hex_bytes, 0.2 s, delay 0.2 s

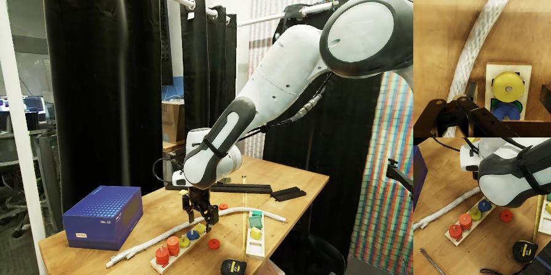R -31 467 602, 0 100 0, 77 -1 -64, 71. Camera 495, 0 24 97, 100 2 0

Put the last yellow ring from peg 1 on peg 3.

7FF80D7FB7F68007F271C
